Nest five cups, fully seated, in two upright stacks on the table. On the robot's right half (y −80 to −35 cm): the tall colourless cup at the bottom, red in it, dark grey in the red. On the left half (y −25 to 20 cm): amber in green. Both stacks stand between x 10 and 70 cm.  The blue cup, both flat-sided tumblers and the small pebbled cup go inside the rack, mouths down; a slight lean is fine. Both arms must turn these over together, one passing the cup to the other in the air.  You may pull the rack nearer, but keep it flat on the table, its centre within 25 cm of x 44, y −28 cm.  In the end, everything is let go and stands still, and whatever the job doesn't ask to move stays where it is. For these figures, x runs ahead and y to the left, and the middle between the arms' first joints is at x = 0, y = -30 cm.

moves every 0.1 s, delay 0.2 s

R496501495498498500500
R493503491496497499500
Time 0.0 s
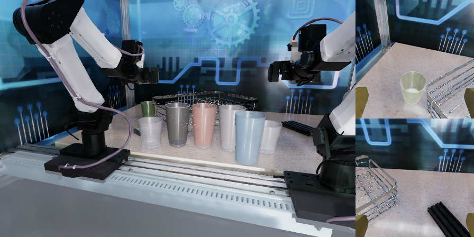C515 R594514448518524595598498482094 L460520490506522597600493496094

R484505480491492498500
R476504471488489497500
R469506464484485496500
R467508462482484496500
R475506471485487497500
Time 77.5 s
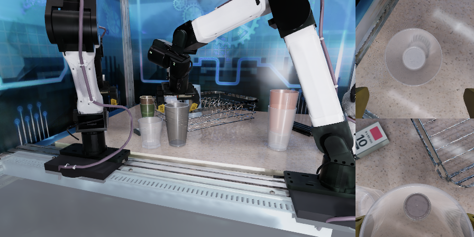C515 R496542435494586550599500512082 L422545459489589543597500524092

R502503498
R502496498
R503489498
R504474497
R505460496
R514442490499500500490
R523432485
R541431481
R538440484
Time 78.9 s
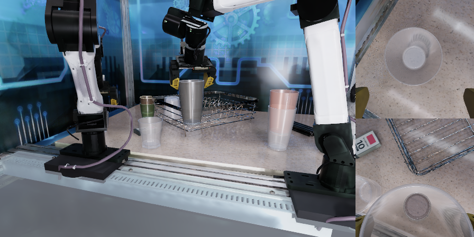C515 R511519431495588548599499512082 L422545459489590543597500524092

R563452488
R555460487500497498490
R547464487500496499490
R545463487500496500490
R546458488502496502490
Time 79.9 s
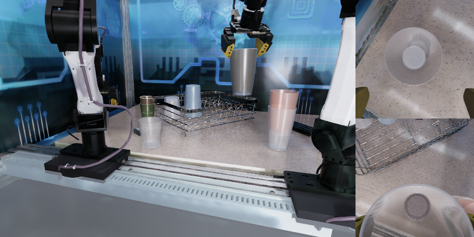C515 R549498432497589546600498510082 L422545459489590543597500524092

R544469483504495502490
R542472482504495502490
R527474482504494502490
R520477483505493502490
R516481484505494502490
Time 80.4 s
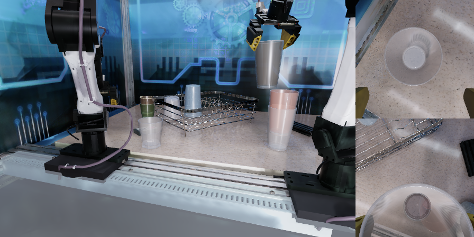C515 R568493432499589545600498507082 L422545459489590543597500524092

R516483483505495503490
R516484483505496502490
R511487484504496502490
R507489485503496502490
R504493486503496502490
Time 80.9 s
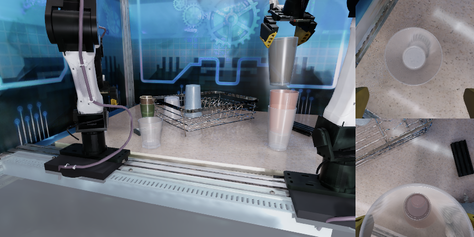C515 R577491430497589546599498510082 L422545459489590543597500524092

R502495486503497502490
R501495486504497502490
R501493489506498502490
R500490492507498502490
R499486495508498502490
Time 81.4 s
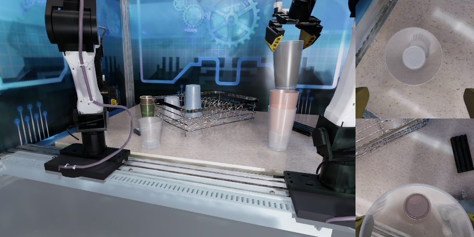C515 R580494428496590543599499512082 L422545459489590543597500524092

R497483497508498502490
R497483497508499502490
R497483496508499502490
R497483496508499502490
R497485497507499502490
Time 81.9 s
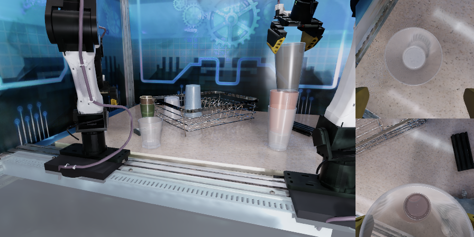C515 R580495427496590543599499513082 L422545459489590543597500524092

R498489498505500501490
R499493501503500501490
R500496503
R500497503
R500497502
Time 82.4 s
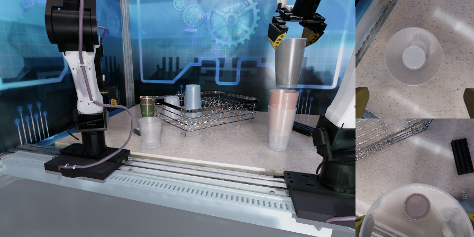C515 R579492426494588547599500514082 L422545459489590543597500524092

R500498502
hold
hold
hold
hold
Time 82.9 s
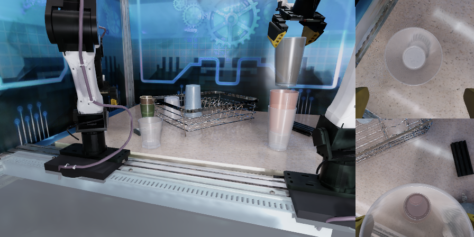C515 R579491426494587549599500513082 L422545459489590543597500524092

R500503500
R500506499501500501490
R499508499
R499511497500500502490
R499512496
R500513496
R500513497
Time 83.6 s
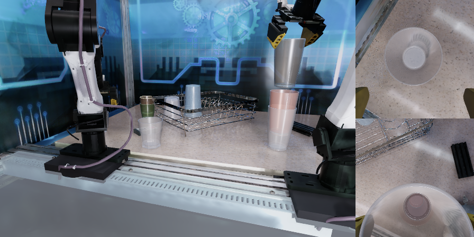C515 R579492427493586550599501513082 L422545459489590543597500524092

R499513497
R499513497
R499513497
R499513496
R499513496
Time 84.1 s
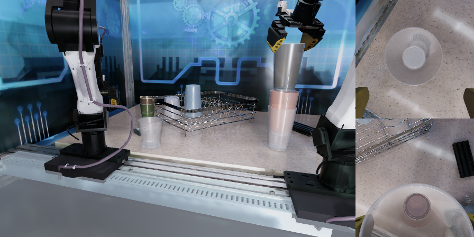C515 R579495427492586550599501513082 L422545459489590543597500524092

R499513496
R499513497
R499514497
R499514497
R499514496
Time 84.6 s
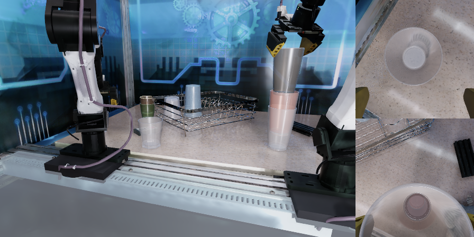C515 R579499427492586550599501513082 L422545459489590543597500524092

R499513496
R499513496
R499513496
R499514497
R499513496
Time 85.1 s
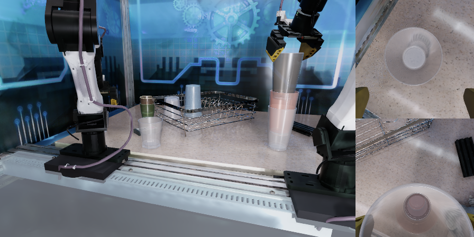C515 R579502427492586550599501513082 L422545459489590543597500524092

R499514496
R499514496
R499514496
R499514496
R500514497
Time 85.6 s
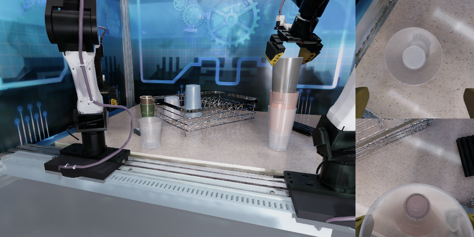C515 R579505427492586550599501513082 L422545459489590543597500524092

R500513497
R499514497
R499514497
R499513496
R499513497
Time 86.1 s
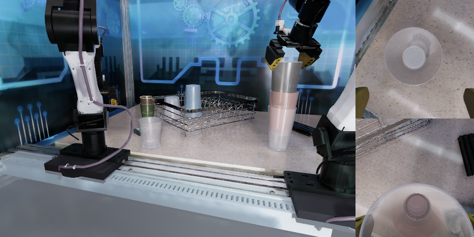C515 R579508427492586550599501513082 L422545459489590543597500524092

R499514497
R499514497
R499514496
R499514497
R499513496
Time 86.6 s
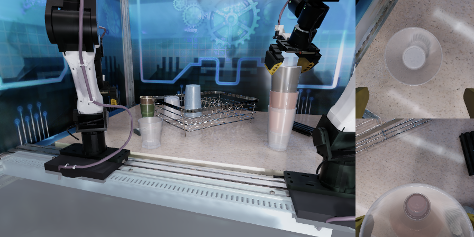C515 R579512427492586550599501513082 L422545459489590543597500524092

R499514496
R499514497
R499514497
R500514497
R500514497
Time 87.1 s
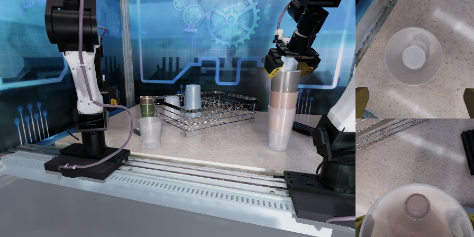C515 R579515427492586550599501513082 L422545459489590543597500524092

R499512496
R499512496
R499511496
R499510496
R499509496
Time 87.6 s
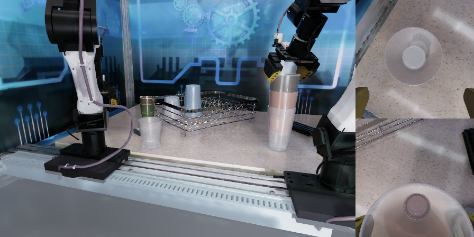C515 R579517427492586550599501513082 L422545459489590543597500524092

R499507496
R499507496
R499507496
R499507496
R499507496
R500507497
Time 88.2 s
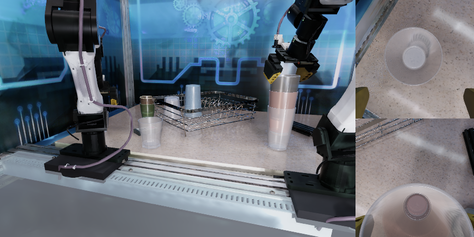C515 R579518427492586551599501513082 L422545459489590543597500524092

R500506498
R500500500500500500490
hold
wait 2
R500500500500500500514 L498505502
R500500500500500500513 L497511504
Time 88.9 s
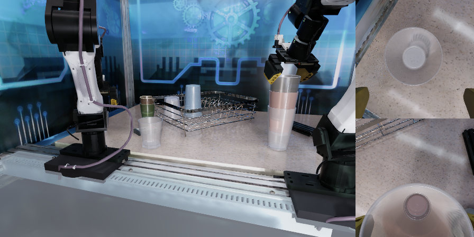C515 R579518426492585551599501513082 L422545459489590543597500524092

R500500500500500500511 L496519508499500500500
L495523514
L493521521503501501500
L492518526505501502500
L491512530506501502500
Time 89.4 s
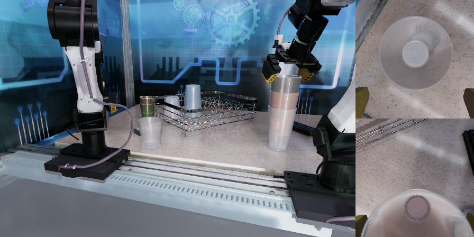C515 R579518427492585552599501513093 L421553459490592537597500526092

L491508532506501502500
L492504529506501502500
L493499526507501503500
R500494499 L494494522507501503500
R500488499 L495491518507501502500
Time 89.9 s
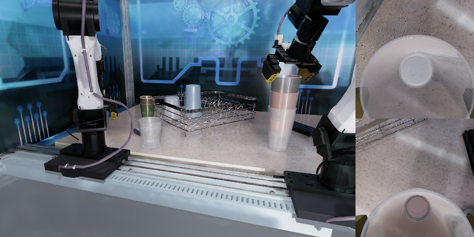C515 R579518427492585552599501513093 L419560465490593536597500526092

R500479499 L497492515506501502500
R500471499 L497492513505501502500
R500464498 L497492512505501502500
R500461496497500500500 L498492511504501501500
R497461496496501504500 L498493510504501501500
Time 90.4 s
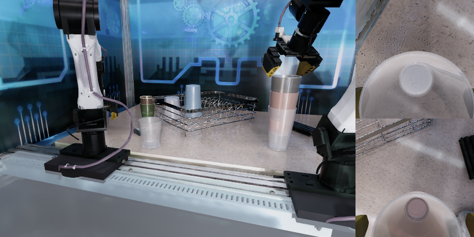C515 R579511428492584554599500513093 L419560467490592539597500526092

R495464496495501507500 L498494508503501501500
R492475496495502512500 L499496505502501501460
R490485498494503515500 L500498503501501501460
R488492499495504518500 L500499501500501501460
R486494502496504519500 L500500501500501500460
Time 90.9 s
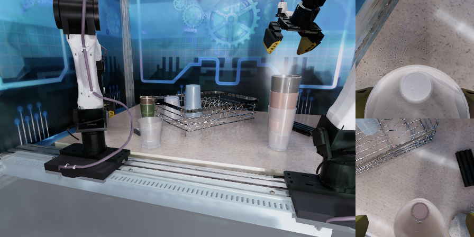C515 R578495430488582556599506513093 L418558470489590542597500526073

R485494504497504520500 L500492501500501500460
R485492506498504520500 L500485501500500500460
R485492508499503520500 L502471499
R485491510501504520500 L504463494498500498490
R488491510502503515500 L506471489497500498490
